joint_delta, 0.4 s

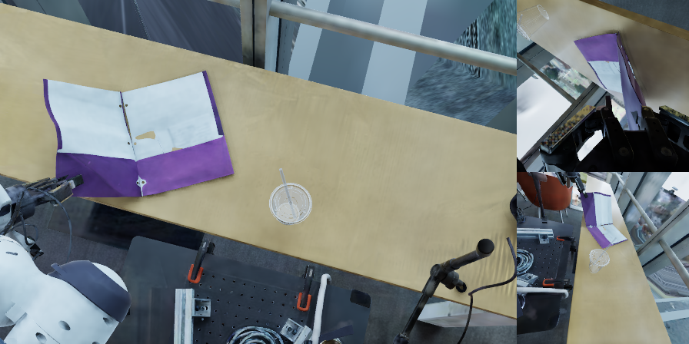R joints 64 33 6 -107 -61 103 94, 384 455 166, 69 -48 -54, 7 79 -61, 32. Camera 177 -35 1422, 26 7 -96, 28 -96 0

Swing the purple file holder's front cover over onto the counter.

R505632519667547471397530
